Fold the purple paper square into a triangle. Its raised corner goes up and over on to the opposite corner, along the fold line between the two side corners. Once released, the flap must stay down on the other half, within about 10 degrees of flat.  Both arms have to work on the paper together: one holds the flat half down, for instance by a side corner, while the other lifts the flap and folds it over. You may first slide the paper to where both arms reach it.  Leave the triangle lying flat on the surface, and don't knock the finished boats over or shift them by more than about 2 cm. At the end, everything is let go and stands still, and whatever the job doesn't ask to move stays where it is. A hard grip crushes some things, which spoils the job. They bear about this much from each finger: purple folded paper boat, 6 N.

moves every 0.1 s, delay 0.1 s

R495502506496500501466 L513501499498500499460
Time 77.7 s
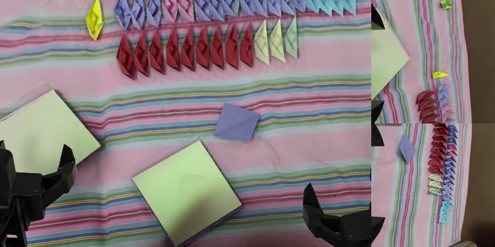C576 R560722283482557580598499522094e584639164 L443727298506560580600500493095e441653172

R490504512493500501466 L526503497497501497460
R486501519493500502471e515513521 L536502498497502495460e494501504
R485504519492500503485e519515526 L536504497496501496460e490502506
R486503519492498501500 L535503498497502497460
R485503519492499502500 L537504498497502496460
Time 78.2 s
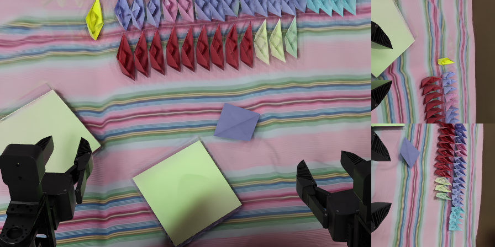C576 R555725288481568571598505521061e587644172 L456729297510564576599494492040e440654173

R485504520492500502500 L537505497496501496467e498504510
R486505520492500502500e504517532 L536505497496501496481e493504512
R486505520492500502500e506516535 L535506497496502496495
R488507519492499501500 L537507497496502496500
R486507518492499502500 L537507497496501496500e501505513
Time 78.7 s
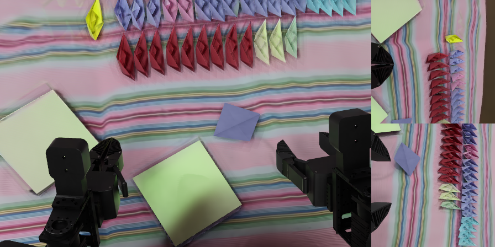C576 R547729296479578558597510520061e586653187 L474732296516568571599486491000e441656178

R486507519491500502500 L536508497496501496500e497505515
R486508519491500502500 L535509497497503496500
R487507520492500502500e497508540 L535509497496502496500
R488509519492500502500e500506541 L536509497496501496500
R490511519491499501500 L536509497496501495500e503505518
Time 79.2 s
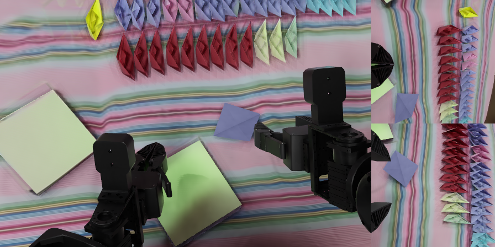C576 R540734304476586544597517518061e580659206 L492737295523572566597478490000e445658184

R488511518491500501500 L535510496496501496500e499505520
R486510519492500502500 L533511498497502497500
R486511517491500502500e497497543 L537511497496502496500
R487511517491500502500e499494545 L536512496496501496500e510504519
R496507512495499500500 L522506499498501497500e497503517
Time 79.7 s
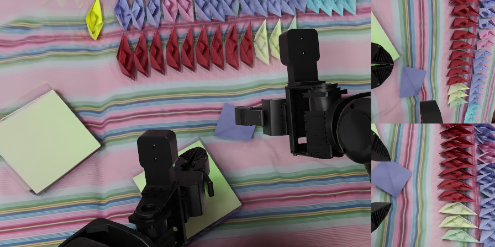C576 R533740312474592529596523515061e576659226 L510742294530574560595470491000e449661192

R494507510495500501500 L519508499498502498500
R489510509493500502500 L522510499497501498500
R489508512493499501500e500489534 L526508497497501497500
R492507510495499501500e504489530 L520506498498501498500e500502517
R499507508496500499500 L515506498498500498500e495502519
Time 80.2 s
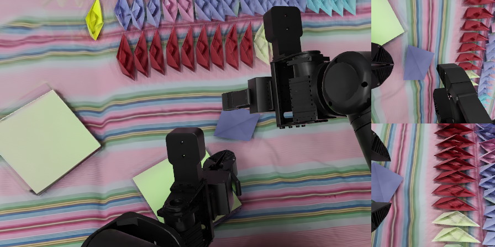C576 R528744317472594519596526513061e573656241 L522746293534575556593464491000e453662198

R497505505496500500500 L511505500
R495503505 L510505499
R497503504498500500500e505493514 L509503499499501499500
R496503502e506492514 L508502499e494500514
R502503504499499499500 L507502500e492500516
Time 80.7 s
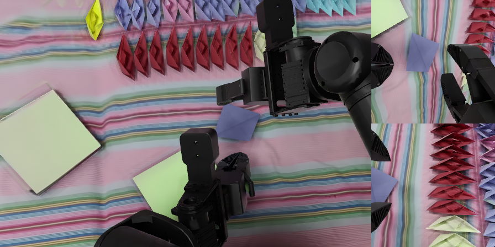C576 R526746320471595514596527511061e572652249 L527749293536575555592462491000e453662204

R499503503498499500500 L505504500
R498502504 L506503499499501499500
R497501503 L505502499
R498501501 L503500501e497500508
Re502497504 Le496500507
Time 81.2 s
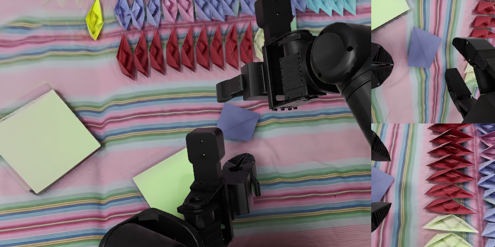C576 R526748321472595512596527511061e572650253 L530750293537575554592461491000e452662208

Re502497504
R503501500
R502500500
hold
hold
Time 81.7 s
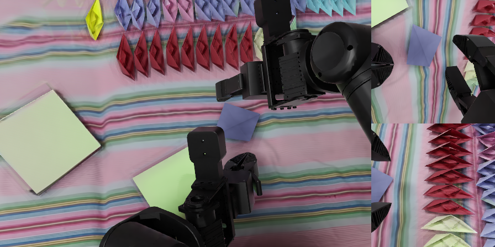C576 R525747321472595512596527512061e573650253 L530750293538575554592461491000e451662209

hold
hold
hold
hold
R495501500499500500460 L501497500
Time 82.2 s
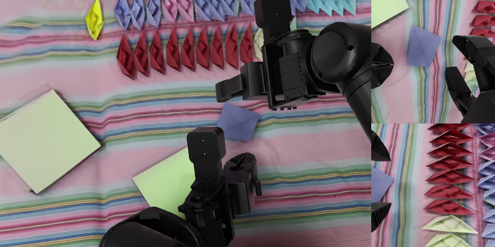C576 R525748321472595512596527512061e573650253 L530750293538575554592461491000e451662209

R491503499499500500460 L502494501
R487508499500500501460 L504491502
R488515499500500500475 L505492502
R493517498500500500487 L504495503e494499512
R495514500500500500495e495494509 L503497504e494499515
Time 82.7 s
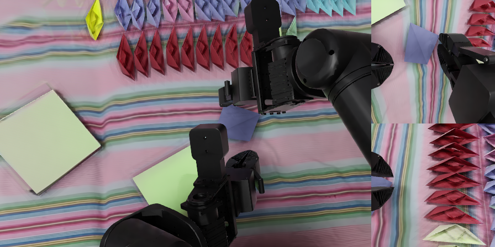C576 R522752320471595511596527511012e569649255 L531747293537576554592461491000e450662210

R499510500e499494509 L501502506
R502506501 L502505505
R502503501 L502507504
R500501501 L502507504
R500502500 L501507503e500499512
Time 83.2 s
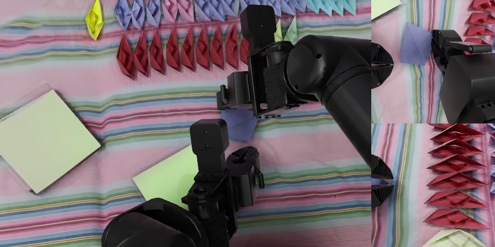C576 R521756320472595511596527511008e568647258 L531750296537576554592461491000e450662214

L502505503e499498513
L500505503
R500502500 L500505502
R500502500 L501505501
R501502499e504497504 L502502501
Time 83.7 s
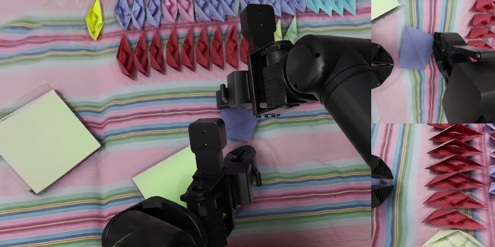C576 R521756320471595511596527511008e568647258 L530753297537576554592462491000e450661218

R501502498e505497503 L502501501
R504503498 L503499501e499499506
R503502499 L503498500e499499506
R502502498
R503502498
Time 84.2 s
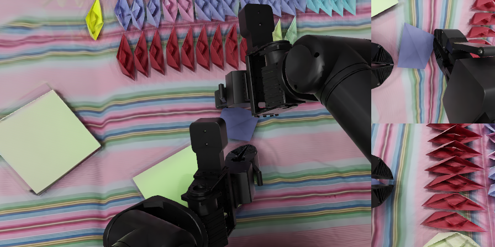C576 R520756321471595512595528511007e568646259 L531753297537575554592461491000e450661220

R502502498
R502502498
R502502498
R502502498
R502502498
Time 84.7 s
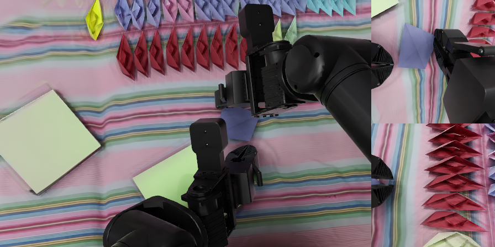C576 R520756321471595512595528511007e568646259 L531753297538575554592461491000e450661220

R502502498
R502502498
R502502498
R502502498 L497498507
R502502498 L495496512
R502502498 L495493514
R502502498 L496492512
R502502498 L496492511
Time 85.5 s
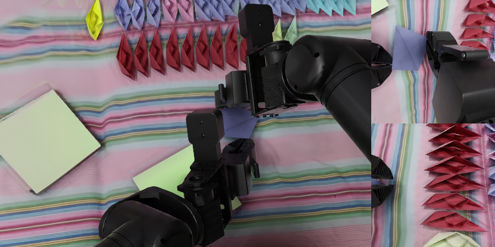C576 R520756321471595512595528511007e568646259 L530751301538575554592461490000e448661222

R502501498 L496492511
R502502498 L495494511e493497513
R502502498 L495495512e493496514
R502502498e505497504 L495497512
R502502498e505497504 L496499511
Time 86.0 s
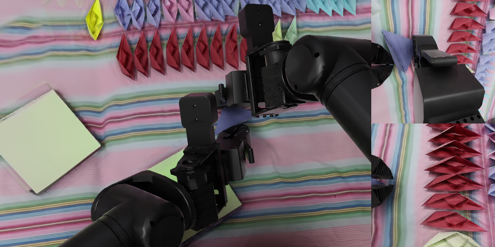C576 R520756321471595512595528511007e568646259 L527748306538575554592461491000e446659226

R503502498 L495501510
R502502498 L495502511
R500494505 L496502509
R499486511 L498502507
R498474514500500499513 L498503508
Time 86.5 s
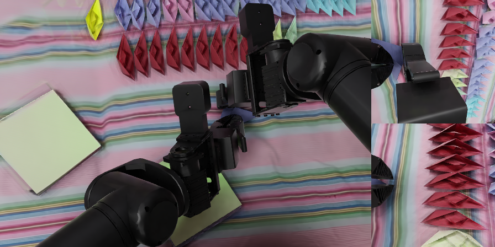C576 R521755321473596510596526511007e570645261 L524749311537575554592461490000e445658230

R497468514501500499513 L497504509e501496512
R497476511502500500509 L498503506e500496511
R499482507501501500540 L498503506
R501484504500501499540 L497505505
R501483507501500499540 L498504505
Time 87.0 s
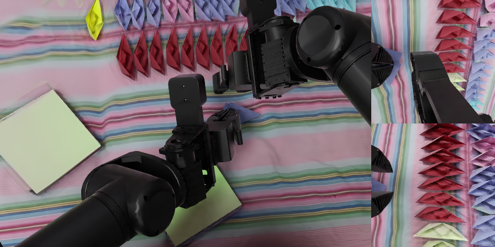C576 R522744325477597511597522510046e573644261 L523751314537576554592461491000e446657233

R499488505501500500540e508495504 L500502503
R500491503500500499537e507495504 L502502505
R504492504501500497525 L503502507
R499490505501500499512 L503501507
R499493503 L502500506
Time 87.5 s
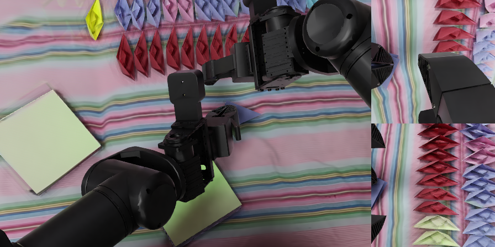C576 R524740326480597512598519510093e575643262 L523752316537576554592461490000e448657235

R498495502 L501502504
R498496503 L500504504e503497508
R497497502 L499503503e502497508
R497497502 L500502502
R497497502 L500503500
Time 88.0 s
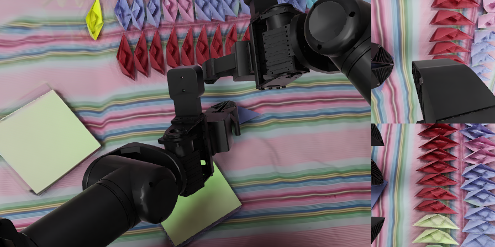C576 R524740326481597512598518510095e576643262 L523753318538575554592461491000e450656237

R497497502 L500503499
R498497502e503496504 L500502499
R499499501e503497503 L500502498
L500502498
L500502498
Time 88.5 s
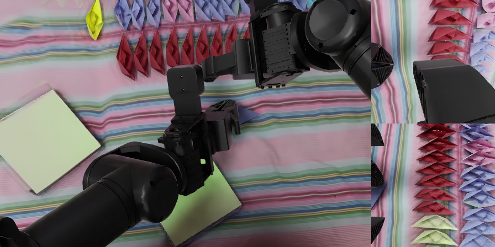C576 R524739327480597512598519511095e576642263 L523753319538575554592461491000e450656238

R498500499 L500502498
R498500499 L499502498
L499502499
L500501499
L499501498
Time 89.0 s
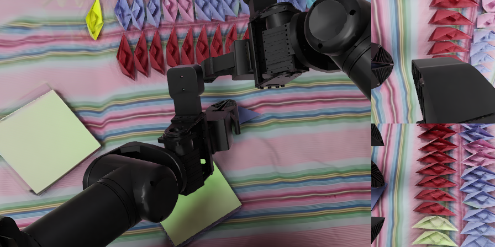C576 R523739327480597512598519511095e576642263 L523753319538575554591461491000e450656238

L499502498
L500501498
L500501499
L499501499
hold
L500495499
L500489499
L501481499500500500540
L503474500501499499540
L503467490501499498540
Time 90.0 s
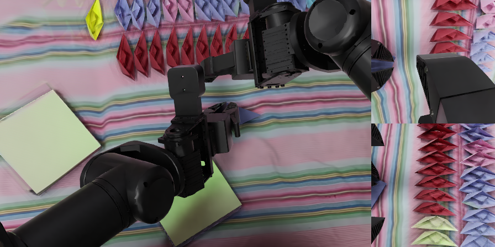C576 R523739327480597512598519511095e576642263 L522750317536577553592463491017e445656236

L502463479501500498540
L504473482501500498540
L505485490501500498540
L503491495501500498530
L501492497501500499518
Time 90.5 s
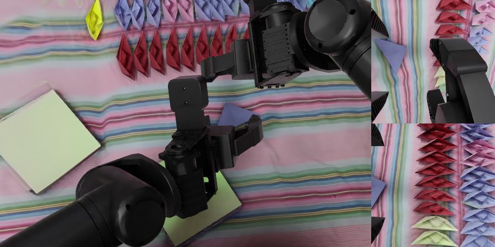C576 R523739327480597512598519511095e576642263 L523739308537576553592462491082e436657231

L501492497501499499508
L502492497
L501493497
L501494500
L501495503
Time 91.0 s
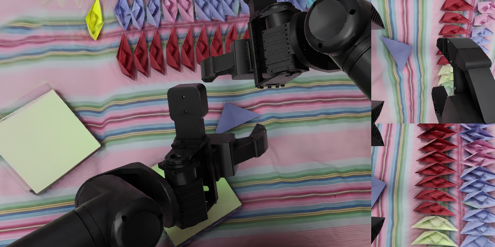C576 R523739327480597512598519511095e576642263 L523738305537576553592462491095e434657229

L501496504e498498505
L501496504
L500496504
L500498503
L500499502
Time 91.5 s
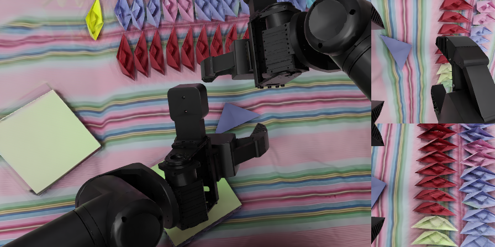C576 R523739327480597512598519511095e576642263 L523737305537575554592461491095e434656230

hold
hold
hold
hold
hold
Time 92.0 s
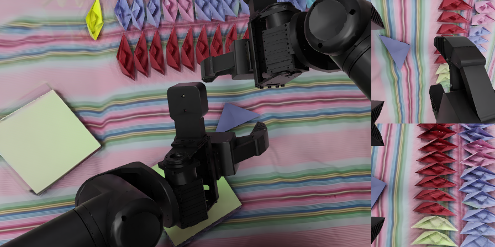C576 R523739327480597512598519511095e576642263 L523737306537575554592461491095e433656230

hold
hold
hold
hold
hold
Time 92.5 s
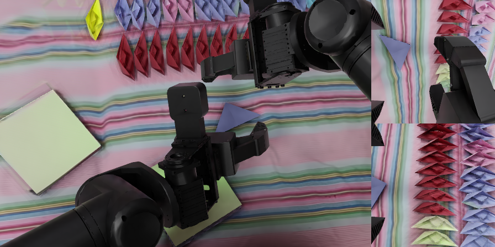C576 R523739327480597512598519511095e576642263 L523737306537575554592461491095e433656230

hold
hold
hold
hold
hold
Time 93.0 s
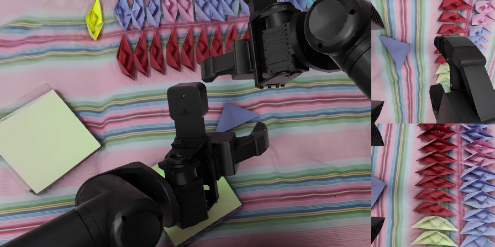C576 R523739327480597512598519511095e576642263 L523737306537575554592461491095e433656230

done
